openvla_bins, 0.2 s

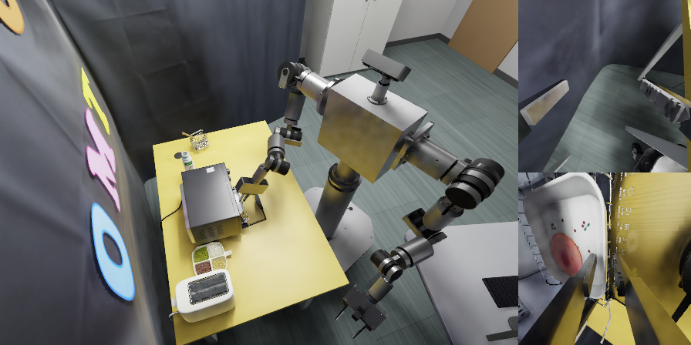R -86 140 1389, -45 66 60, 84 9 53, 18. L 347 611 1060, -55 80 22, -65 -58 49, 78. Base. Camera 1283, 0 -62 -79

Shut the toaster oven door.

142 115 120 121 123 125 55 128 128 128 128 128 128 254 128 128 128
